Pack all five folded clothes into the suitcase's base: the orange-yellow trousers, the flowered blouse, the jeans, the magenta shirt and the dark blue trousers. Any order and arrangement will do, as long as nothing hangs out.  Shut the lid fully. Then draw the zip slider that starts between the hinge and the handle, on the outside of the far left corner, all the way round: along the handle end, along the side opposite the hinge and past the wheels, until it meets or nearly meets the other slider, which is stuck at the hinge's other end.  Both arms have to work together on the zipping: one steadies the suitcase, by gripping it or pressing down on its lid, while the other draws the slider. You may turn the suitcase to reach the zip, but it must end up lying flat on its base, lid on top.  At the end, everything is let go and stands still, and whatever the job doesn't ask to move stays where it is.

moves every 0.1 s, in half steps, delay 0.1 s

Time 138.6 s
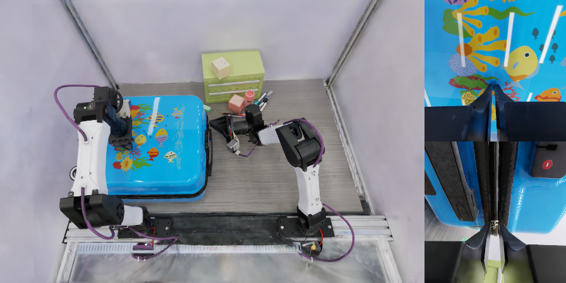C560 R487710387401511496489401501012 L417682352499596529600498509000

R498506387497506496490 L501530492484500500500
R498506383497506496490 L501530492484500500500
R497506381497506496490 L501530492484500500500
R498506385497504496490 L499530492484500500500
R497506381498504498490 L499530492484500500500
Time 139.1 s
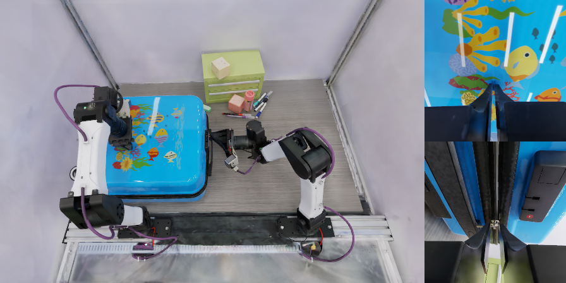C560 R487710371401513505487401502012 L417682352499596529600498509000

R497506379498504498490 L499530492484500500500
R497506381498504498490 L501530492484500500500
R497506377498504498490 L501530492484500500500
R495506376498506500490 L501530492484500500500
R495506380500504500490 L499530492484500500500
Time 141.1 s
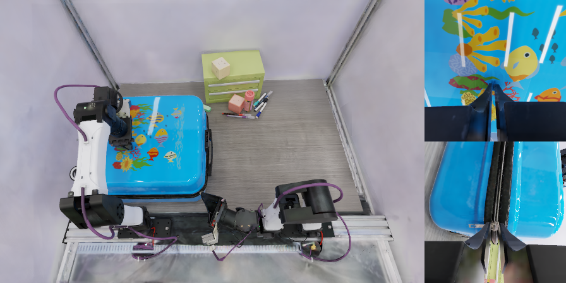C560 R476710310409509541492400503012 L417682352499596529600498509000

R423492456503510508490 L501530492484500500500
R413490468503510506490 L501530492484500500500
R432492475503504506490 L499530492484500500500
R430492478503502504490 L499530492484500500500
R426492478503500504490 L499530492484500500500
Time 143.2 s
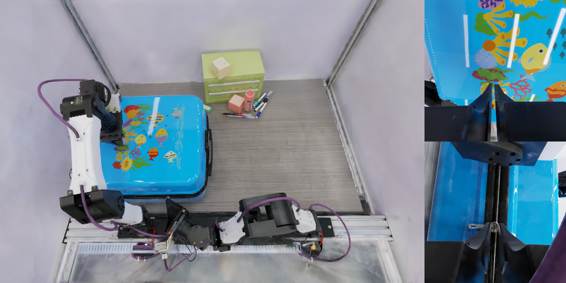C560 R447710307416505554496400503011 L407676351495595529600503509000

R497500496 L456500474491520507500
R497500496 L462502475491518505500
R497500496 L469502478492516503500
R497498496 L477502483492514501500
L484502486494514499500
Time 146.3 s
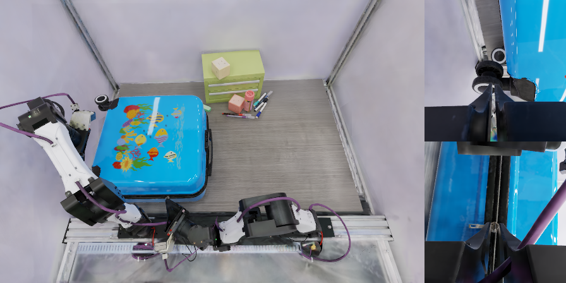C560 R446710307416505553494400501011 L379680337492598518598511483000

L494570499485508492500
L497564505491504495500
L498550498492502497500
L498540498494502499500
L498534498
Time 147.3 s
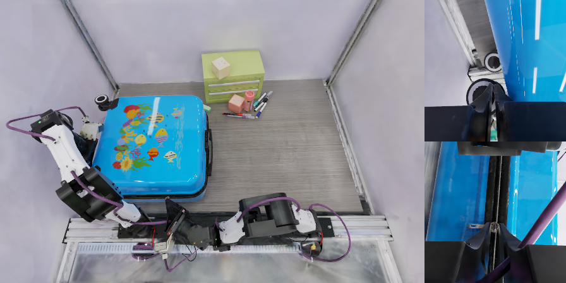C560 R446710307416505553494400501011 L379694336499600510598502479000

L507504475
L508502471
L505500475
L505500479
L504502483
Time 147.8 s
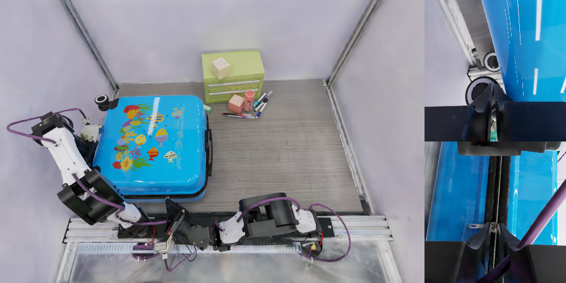C560 R446710307416505553494400501011 L379694335498599511598504479000

L504502483
L504502483
L504502483
L504502485
L502500488
L501500490
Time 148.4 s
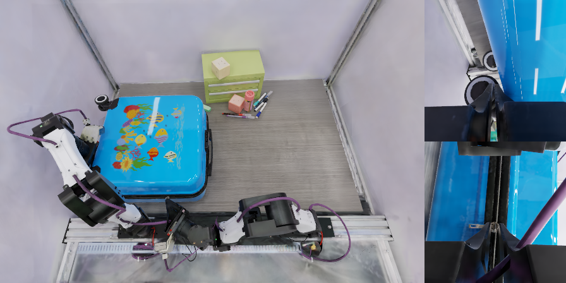C560 R446710307416505553494400501011 L380695334498599511598504479000

L501500492
L501500494
L501500494
L501500496
L501500496
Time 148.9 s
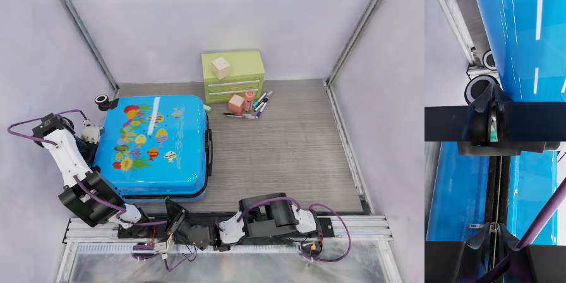C560 R446710307416505553494400501011 L379695333498599510598504479000

L501500496
L501500496
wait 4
R512500529500510500490 L504500487496500499500
R522500557500520500490 L505502477494498499500
R532500584500530500490 L507502467490498497500
R534500586500532500490 L507502467490498497500
R547500606500536500490 L518500471487494494500
R561498633500542500490 L529502474487490492500
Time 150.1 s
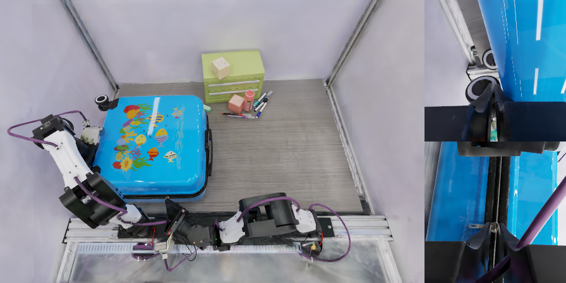C560 R446710307415505552495400501011 L379695333497599511598505480000

R563498630500544500490 L528502472487490492500
R580498654502552498490 L537502473486486488500
R584498654502556498490 L537502475486488488500
R584498654502558498490 L537502475486490488500
R586498651501560496490 L535504473486494488500
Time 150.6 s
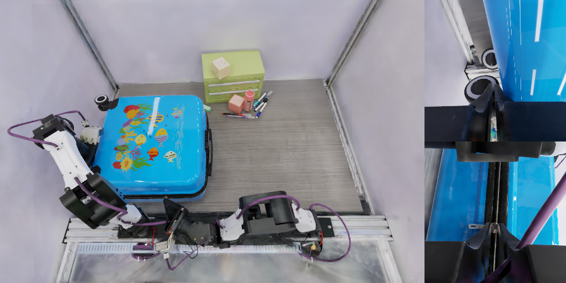C560 R444710307412505547496400502011 L380695333496599511599505485000

R586498649503562495490 L535502473486496488500
R588498649503564495490 L533504473486496488500
R588498649503564495490 L535504473486496488500
R588498649503564495490 L532504471486496488500
R588498649503564495490 L533504473488498486500
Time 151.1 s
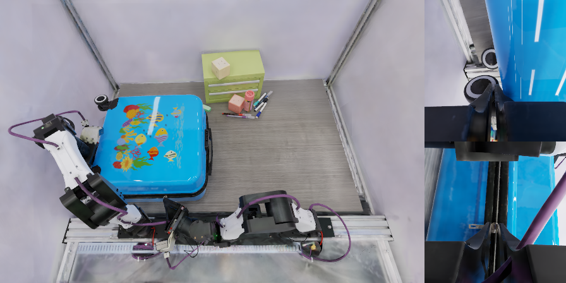C560 R444710307411505546496400502011 L380695333495599510599506486000

R588498649503564495490 L533504473488498486500
R588498649503564495490 L533504473488498486500
R588498649503564495490 L533504473488498486500
R588498649503564495490 L530504471488500486500
R588498649503564495490 L530504471486500486500
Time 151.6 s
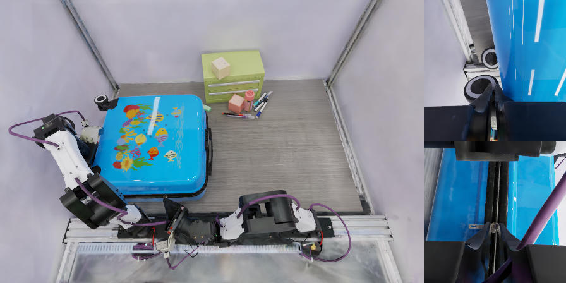C560 R444710307411505546496400502011 L380695333495599510599506487000

R500500500500500500490 L500500500500500500500
hold
R503500510
R506500517500506500490
R506500517500506500490
R506500517500506500490 L500500500
R506500517500506500490
R506500517500506500490
R506500517500506500490
R506500515
R506500515
R506500511
R506500511
R505500509
R505500509
R505500509
R505500509
R503500510
R503500510
R503500510
R503500510
R503500508
R503500508
R503500506
R503500506
R503500506
R503500506
R503500506
R503500506
R503500506
R503500506
R503500506
R503500504
R500500502
R500500500500500500490
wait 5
R506500515500506500490 L511502490497502494500
R514500530500514498490 L524506481496504486500
R514500528500514498490 L524506481496504486500
R512500529500512498490 L524506481496504486500
R526500555502524498490 L533508473494504483500
R538502583502534498490 L542510466491504477500
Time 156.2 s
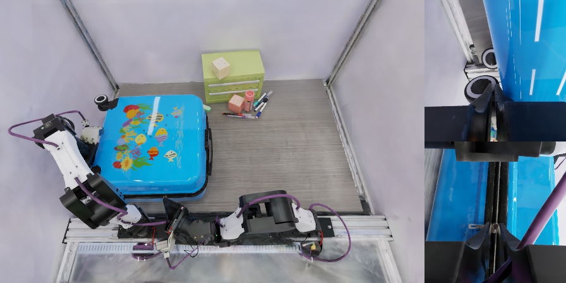C560 R444710307411505546496400502011 L380695333496599510599506484000

R550502610501542496490 L551512458488504471500
R553502616501544496490 L553514458488504471500
R568500638503554495490 L555512464486496476500
R582498654503562495490 L556510470483490482500
R578498640503558495490 L550508471484488486500
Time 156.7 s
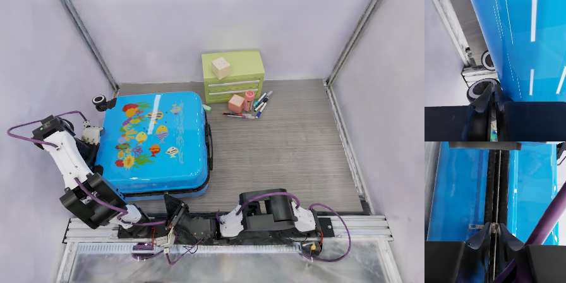C560 R446710314414504551496400502011 L383695333502599511598500482000

R589496647501564496490 L547508475482484490500
R582496626501558496490 L539508474485484492500
R576496608501554496490 L531506475487484494500
R580494606501544496490 L534506469487474492500
R584492607500534498490 L543506462486464490500
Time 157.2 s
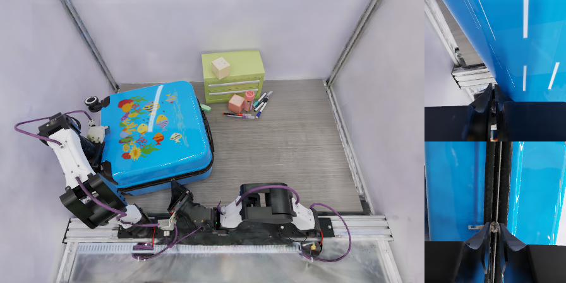C560 R451710326422505562496400502011 L388695333505600508599496486000

R588490605500520498490 L559506457486456486500
R585490601500508500490 L570506456488454484500
R579488588500500502490 L584504450487450480500
R568488569501494504490 L595502446486446476500
R546488542501494504490 L578500451487456480500
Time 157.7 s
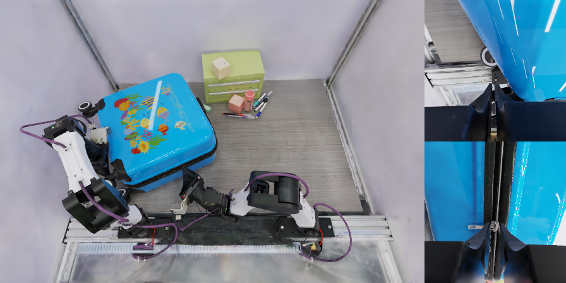C560 R463710341421506561494400502011 L398696330512599509599487508000

R543486532501494506490 L587500447489454477500
R544484528501492506490 L598500450490452475500
R537484521501494506490 L590500453490460475500
R538480529503492506490 L604498451490456469500
R535478533503492506490 L610498452487450463500
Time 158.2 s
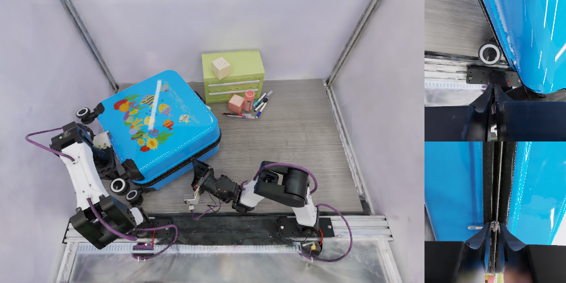C560 R470710347418506557494400502011 L407695327513598515594483529000

R534474542505484507490 L625498452481444462500
R533472550505480507490 L637496452476442457500
R520470554507472507490 L637494456470442458500
R505468550507466507490 L634494461466440458500
R484468547507458507490 L627492468470446462500
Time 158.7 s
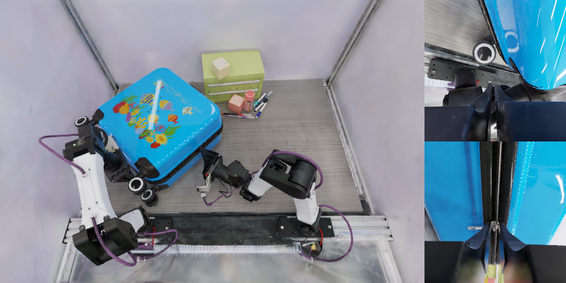C560 R480710362414506550495400503011 L425695326518597518580475554000

R466468545507452505490 L622492475475450465500
R444470544507448505490 L615492484484456470500
R427472541509444505490 L610492495488462473500
R415474530509442505490 L608492505495468477500
R410478521509442505490 L603492518499472478500
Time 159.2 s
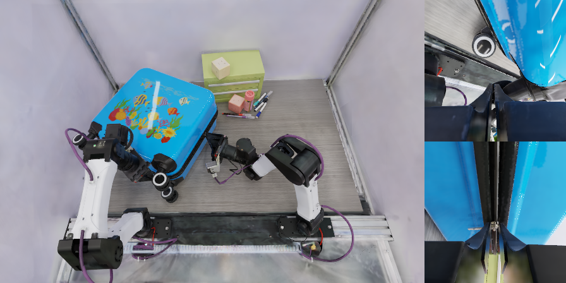C560 R481710381407507537494400503011 L441694325520597516569475568000

R407480511507440503490 L604492536505476481500
R404484504507438503490 L604488564514476484500
R405486499504438501490 L601488599527472488500
R407490497504440501490 L599484625535470493500
R417490473504450501490 L578478624541472490500
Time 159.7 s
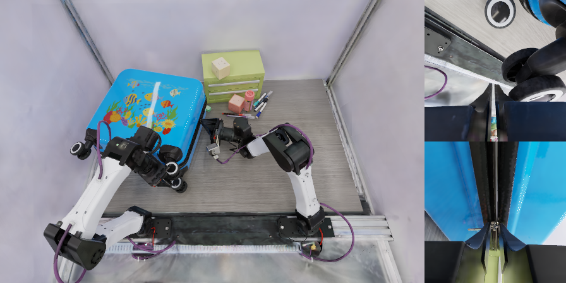C560 R476710395403506522495400503011 L454696321517598506566484573000

R419492473504452501490 L584474634545474490500
R422494477504452501490 L590470639549476489500
R423494470504456501490 L583468630547480487500
R426496476504456501490 L594468638546482485500
R433496457504462499490 L580468624546484479500
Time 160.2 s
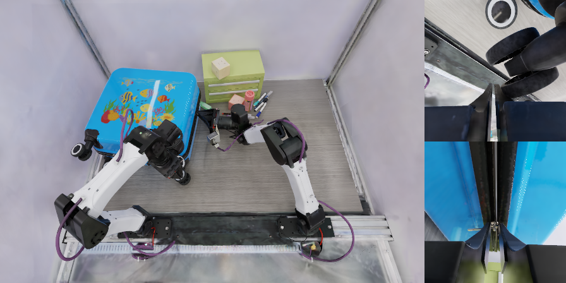C560 R473710404401505513495400503011 L460697328507599508563489577000

R431498471502460500490 L594464636548484481500
R434498463504464499490 L582470620546486481500
R432498479504464499490 L585472617540486486500
R434500489504464499490 L590476621539484488500
R447500493504472499490 L562476594536488497500
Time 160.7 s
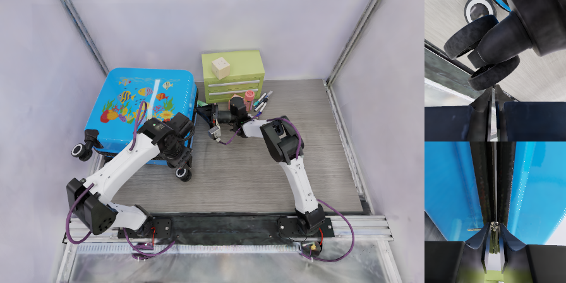C560 R471710410400505502495400503011 L469696339503599516560485578000

R462502487504480499490 L527482559531492506500
R477504481502488498490 L491486525526494512500
R486504488502494498490 L477484509525496517500
R482504486502492498490 L488482518525496509500
R482504484502492498490 L504462530526496498500
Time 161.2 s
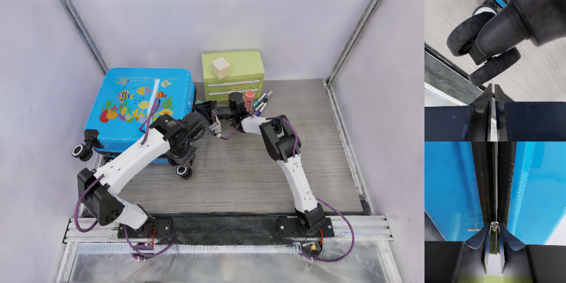C560 R471710412400505499495400502011 L466696338488598518563494577000

R482504484502492498490 L516452540527494490500
R482504484502492498490 L527444547526494486500
R482504484502492498490 L533446550526494484500
R482504484502492498490 L533454548524494484500
R482504484502494500490 L535466548522496487500
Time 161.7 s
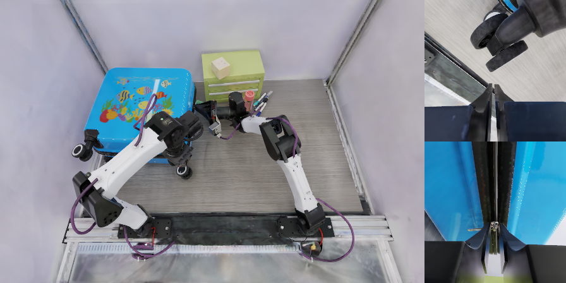C560 R471710412400506499494400502011 L463689337486597519563494577000

R482504484500494500490 L535472548522496487500
R484504486 L535472550524496484500
R486504488 L538472551524496484500
R488502490 L537470549524496484500
R488502490 L535476548522496485500
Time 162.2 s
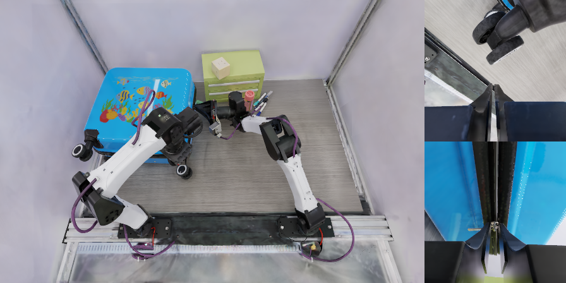C560 R471710412400506498494400502011 L464685337486597520563493577000

R489504491 L530484544520496487500
R489502491 L528490540519496489500
R489502491 L528490539519496489500
R491502491 L528490539519496489500
R489502491 L528490540519496489500
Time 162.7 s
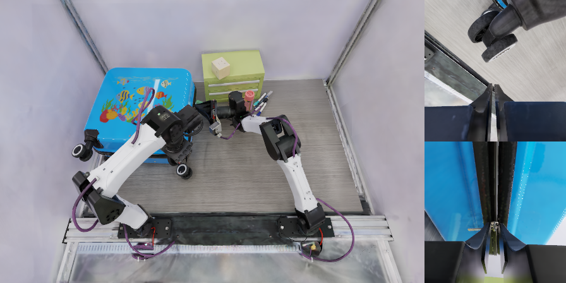C560 R471710412400506498494400501011 L464684338487597521563492577000

R491502491 L528490539519496489500
R491502491 L527492537516496488500
R491502491 L527494533514498488500
R491502491 L526494529512498488500
R491502491 L522494525511500490500
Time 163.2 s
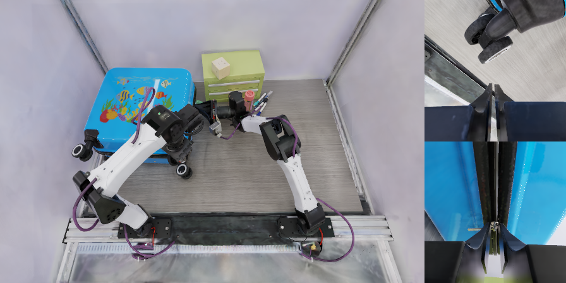C560 R471710412400506498494400501011 L465684340487596524562489578000

R491502491 L517496518509500493500
R491502491 L512498510505500495500
R491502491 L507500505
R491502491
R491502491
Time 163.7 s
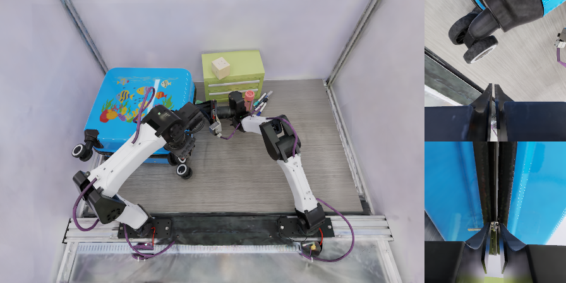C560 R471710412400506498494400501011 L468683343491595528561483578000

R491502491 L497502496
R491502491 L497502496
R491502491 L497502496
R491502491 L497502496
R491502491 L497502496
R491502491 L497502496
R491502491 L497502496
R491502491 L497502496
R491502491 L477488507500506500500
R491502491 L454474519502512502500
R491502491 L431466526503520504500
R491502491 L417456528503524504500
R491502491 L414452520503530504500
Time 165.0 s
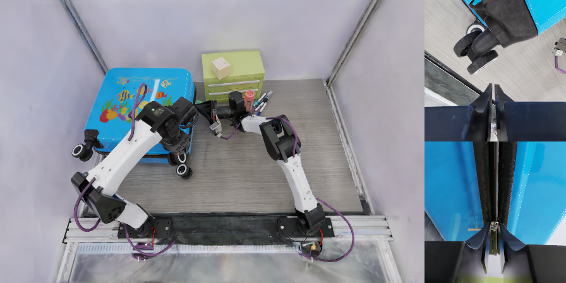C560 R471710412400505498494400501011 L458680349488595529563484576000

R491502491 L438460507500530502500
R491502491 L437472501498532502500
R491502491 L433482499496532503500
R491502491 L416486506496530503500
R491502491 L434488503500526500500
